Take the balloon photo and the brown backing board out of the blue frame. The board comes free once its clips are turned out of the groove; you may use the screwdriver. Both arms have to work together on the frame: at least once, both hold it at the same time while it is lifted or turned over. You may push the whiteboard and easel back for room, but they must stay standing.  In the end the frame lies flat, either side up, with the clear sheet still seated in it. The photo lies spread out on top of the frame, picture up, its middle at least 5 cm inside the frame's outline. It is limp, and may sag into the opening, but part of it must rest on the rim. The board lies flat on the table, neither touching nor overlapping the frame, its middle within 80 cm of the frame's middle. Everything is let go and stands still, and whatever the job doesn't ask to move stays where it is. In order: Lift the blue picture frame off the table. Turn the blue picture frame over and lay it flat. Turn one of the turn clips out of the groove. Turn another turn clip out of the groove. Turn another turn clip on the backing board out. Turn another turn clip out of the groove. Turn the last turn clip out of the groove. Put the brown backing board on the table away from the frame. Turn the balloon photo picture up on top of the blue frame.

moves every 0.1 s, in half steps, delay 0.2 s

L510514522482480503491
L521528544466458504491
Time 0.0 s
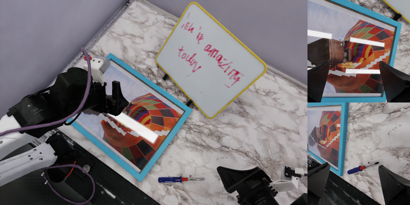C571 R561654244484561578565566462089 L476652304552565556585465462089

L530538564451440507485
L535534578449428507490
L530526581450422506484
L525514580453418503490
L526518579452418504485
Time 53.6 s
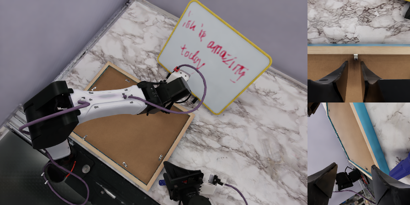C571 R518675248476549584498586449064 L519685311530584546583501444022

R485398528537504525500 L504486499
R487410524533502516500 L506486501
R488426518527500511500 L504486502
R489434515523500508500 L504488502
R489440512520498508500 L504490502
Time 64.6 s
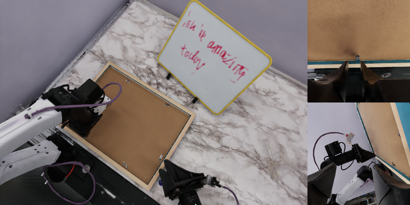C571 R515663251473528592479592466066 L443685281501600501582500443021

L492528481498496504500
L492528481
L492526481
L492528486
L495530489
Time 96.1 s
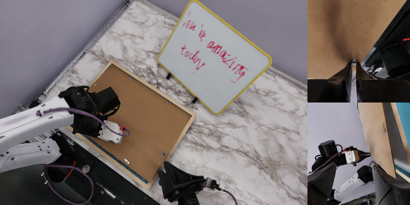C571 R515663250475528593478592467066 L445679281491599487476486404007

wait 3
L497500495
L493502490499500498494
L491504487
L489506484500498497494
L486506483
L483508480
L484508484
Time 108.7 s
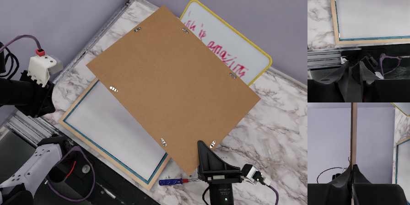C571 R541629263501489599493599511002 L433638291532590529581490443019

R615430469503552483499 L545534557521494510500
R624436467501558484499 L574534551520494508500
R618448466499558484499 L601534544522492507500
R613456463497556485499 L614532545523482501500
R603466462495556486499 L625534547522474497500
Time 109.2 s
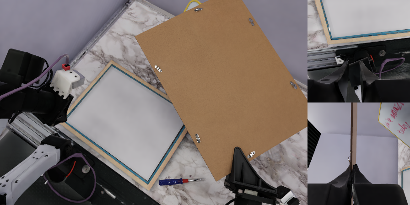C571 R560618257528484595499598517002 L440647286525595520576494435019

R595472461494556487499 L639536545520470491500
R588476458493556490499 L650538539518472487500
R588476455493558490499 L659542533516474484500
R590478451493560490499 L668544524520476479500
R592478450493560490499 L672542516521480473500
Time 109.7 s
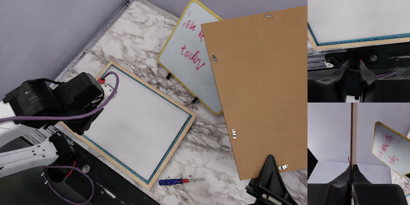C571 R578618251556488582503599513002 L455655281512598518575502434019

R583488454489558491499 L676542511521482471500
R576500462484556494499 L681544508519482467500
R561518472474550498499 L687542506518484466500
R554532479468544503499 L695536503517486461500
R544546486461540508499 L701530498517488459500
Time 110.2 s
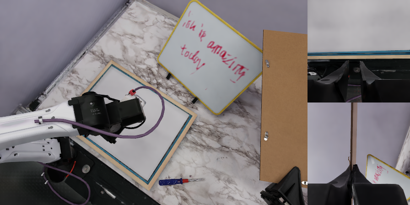C571 R593621244580493559504600506002 L474666277504598519577509437019

R535560490458536510499 L702532496516490460500
R527568493458530513499 L698534491514490461500
R526570492459528511499 L696538487512490462500
R523572491462520512499 L683552489511492460500
R520574491464512511499 L674564491510492462500
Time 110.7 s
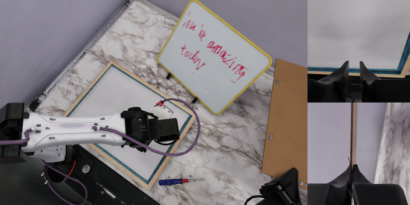C571 R600635243591511541495599484002 L496675272504597523578511439019

R517574493466506511499 L639548500511494463500
R519576492468504513499 L615524507509494464500
R513556494474502508499 L597500510510496462500
R507536495479500505499 L591490512508496463500
R501514494486498500499 L587490513508496463500
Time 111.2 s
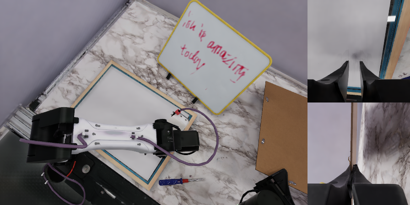C571 R603650242591526531484593468002 L508685268504597524580511440019

R501504494489498498499 L583490510508498465500
R501504494487498499499 L577492509507498468500
R503504493486498498499 L568496506505500472500
R503502493489500498499 L555500505503500476500
R504498495490500497499 L543502502502500482500
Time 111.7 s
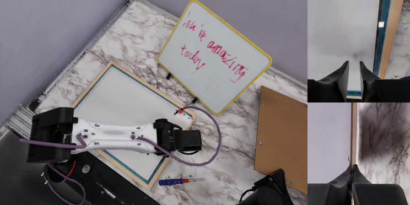C571 R603653242590529531482592465002 L513684269511596527581507442019

R502494499495500496499 L532504500501500487500
R502494499495500496499 L520504501501500492500
R502496499 L512502499
R502496499 L504500499
hold
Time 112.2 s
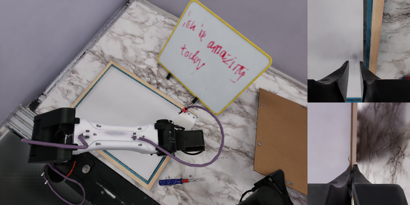C571 R603654242590530531482591463002 L519684270519594528581501442019

L494500499
R502502496 L494500499
R502502496 L494500499
R502502496 L494500499
R502502496 L493500500
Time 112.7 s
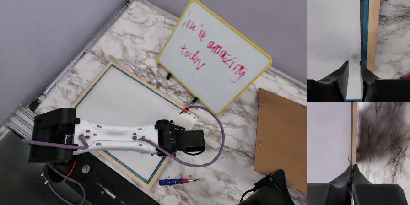C571 R604653242591529531484591462002 L520684270520594528581500442019

R500502497 L494500499
R500502497 L494500499
R500502497 L496500501
R500502497 L496500501
R500504497 L494500502
R500502497 L496500501
R500504497 L496500501
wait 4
R488530489502494510514 L498504501
R475556478507486517513 L497508502
R465578471509480523511 L495512503
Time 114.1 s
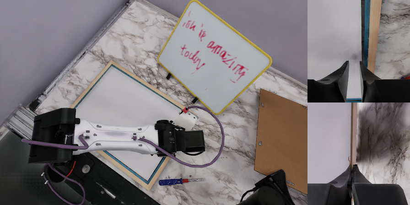C571 R604653242591529530484591462002 L519684270519594528581501442019

R463594479506470530510 L498516501
R468596496504462534510 L506516501
R472580509505464531507 L512512499
R469578519503458532509 L514514500
R467564530505456531508 L515516497
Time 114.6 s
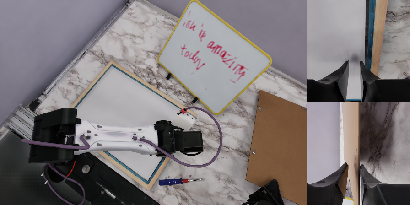C571 R602667233586540533476588458024 L518686270518594528581502442019

R470560533505456531506 L515518497
R470540531506464523500 L512518496
R469530536508466521508 L510520498
R474522536509468520508 L510520498
R479524532506470523506 L510522498
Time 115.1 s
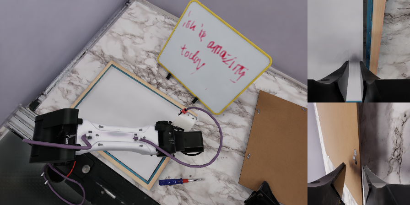C571 R601680232573555540467580450033 L519686270519594528581501442019

R482518530507474520500 L508522497
R482504537509474516500 L508522497
R486492539512478511500 L508520497
R490490538510476515505 L508518497
R491496536505476521505 L506516498
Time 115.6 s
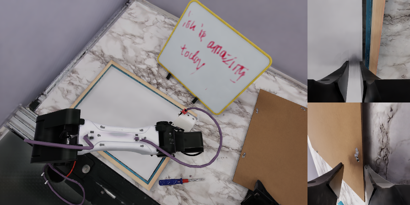C571 R599687232562565543463573443039 L519687270519594528581501442019

R491502533502474528500 L506516498
R483504529501476526500 L506516498
R477504523503478522500 L506514498
R472502519506482515500 L503508498
R474502518506486513500 L503504498
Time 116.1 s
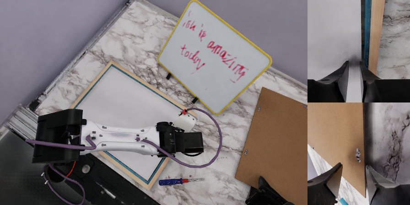C571 R601687234554571545460569440044 L519689270519594528581501442019

R477502519508488511500 L504504499
R477502516508488511500 L504504499
R479502515507490510500 L503504498
R482502513506492508500 L503504498
R489500508503494505500 L503504498
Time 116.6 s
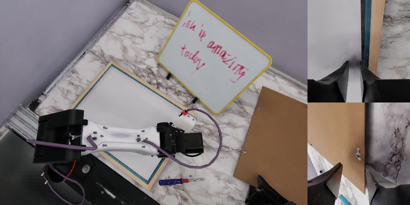C571 R600687235550572548461568439044 L519689269519594529581501442019

R493500505 L503504498
L502504499
L502502499
L502502499
L503502498
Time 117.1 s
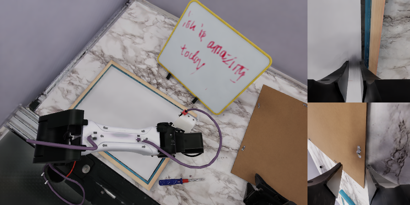C571 R598688237547572551461568439044 L519689269519594529581501442019

L503502498
L502502499
R491502480492496513500 L502502499499500498481
R477504460486490525500 L502504499499500498481
R463504443480486531500 L500504500498500501488
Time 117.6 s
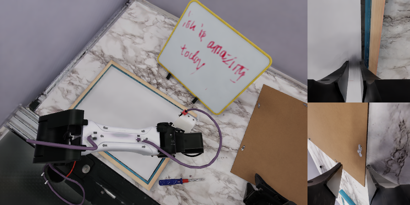C571 R598688237546573551461568438044 L520689269519594528581501442016

R450502432480486531500 L496504501498500501492
R440490432483486524500 L494502502498500501492
R442478438487488516500 L491502501498500501492
R454474452490490510500 L491502501
R468480471495492506500 L491490501
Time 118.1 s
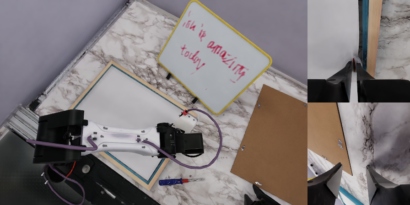C571 R593688226532584544453555431044 L520689269520594529581500442009

R480492485496494505500 L491478501
R487498492498496504500 L491478501
R496496498 L491468501
R500492500 L491462501
R504492502 L491456501
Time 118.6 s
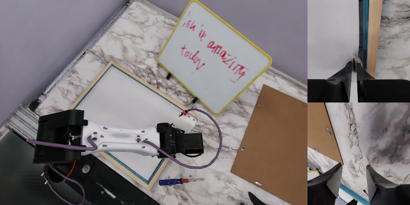C571 R588686222527587542452550428044 L520689269520594529582500442009

R504492502 L491450501
R505492504 L492444503
R504492502 L494440502
R504494502 L494438502
L494440502
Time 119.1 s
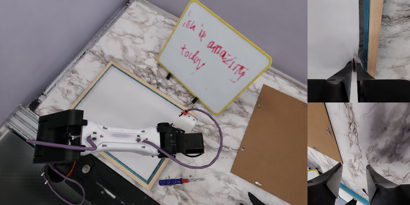C571 R588685221527586542453550427044 L520688269519594528582501442009

L494444502
L496448501
L496448501
L498448501
L498452501
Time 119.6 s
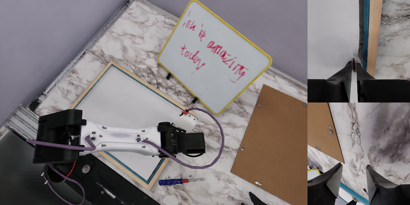C571 R588685222528586543453551428044 L520687269518594528582502442009

L496466501
L494488499
L494504499
L497510500
L500510500
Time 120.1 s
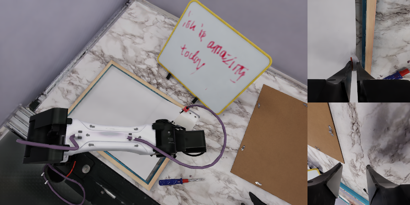C571 R588685222528586543453551428044 L520679269521594528582499442009

L501508502
L501508502
L501508502
L501508502
L501508502
L501508502
L501508502
L501506502
hold
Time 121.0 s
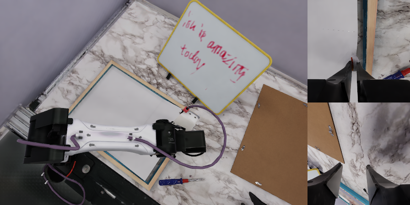C571 R588685222528586543453551428044 L519680269520594527581500441009

hold
hold
hold
hold
hold
R492462489 L509472496498500497492
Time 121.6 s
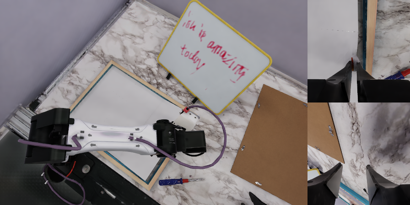C571 R588685222528586543453551428044 L519680269520594527581500441009

R483420475 L520442491494500492492
R481384472 L522396490486500480492
R477370474 L519362489479500470492
R470426477494496509500 L509338491472500463492
R466480480490496514500 L505316489469500456492
R467518481489496515500 L507306483467502452492
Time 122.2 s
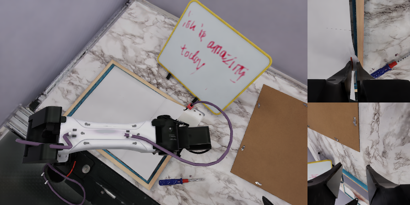C571 R590665220534582546456557431044 L523671268527594522581491442009

R475520486492498513500 L508310477467504452492
R484514491496498508500 L508316473465504454492
R488510494496498505500 L508320473462504453492
R492510496 L505320469460504453492
R495508496 L503320466460504453492
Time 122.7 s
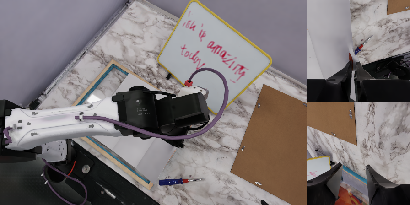C571 R587664218529585543454552429044 L527639268552585507574459447009

R497506500 L502318462457504449492
R497506500 L501316460456504448492
R499506498 L500318461453504447492
R499504498 L504316463455504446492
L504326463462504449492
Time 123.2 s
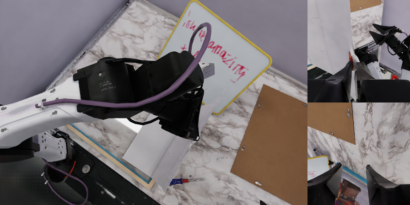C571 R586664218528586543454551428044 L532612266573568492559431458009

L505336465468504454492
L501366470476504466492
L500398478484504477492
L501446484488504489492
L500484490490504497492
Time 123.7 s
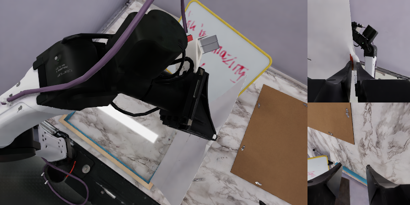C571 R586664218528586543453551428044 L533586262587546482540413472009

L491522491492504503492
L487540495496504505492
L473546504500502507492
L461524510507504503492
L432502528512504496492
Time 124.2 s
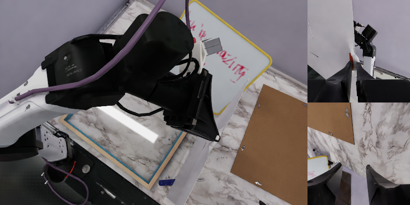C571 R586664218528586543453551428044 L535591262585550480545414475009

L409496544512506496492
L384498557508506494492
L370500559503508493492
L364508553503512498492
L365510548507516503492
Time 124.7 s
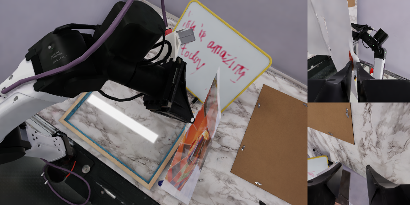C571 R586664218528586543453551428044 L523597274583553487549417473009

L369522543509520509492
L369534540510520515492
L375546534515522521492
L382560531518522526492
L390578528521522534492
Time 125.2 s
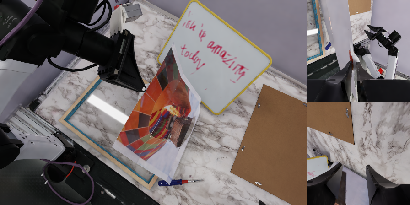C571 R586664218528586543453551428044 L498602293580560493555422470009

L394588530524520537492
L398600535527516542492
L400610538527512545492
L405614539529510545492
L408610540535510544492
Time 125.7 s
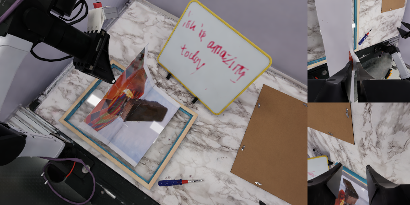C571 R586664218528586543453551428044 L479617304565576498568441457009

L414608545540508543492
L419608552544508542492
L417606563544506542492
L413604571543504543492
L404598579541504542492
